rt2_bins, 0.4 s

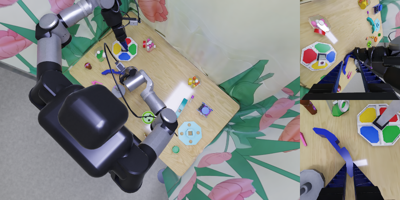R 289 173 16, 3 50 -86, 100 -6 0, 19. L 388 234 201, -13 -58 -80, -46 -68 57, 54. Camera 157 -153 1235, 9 8 -99, 68 -73 0

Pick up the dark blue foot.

0 128 127 138 128 128 128 255 128 128 128 128 128 128 122
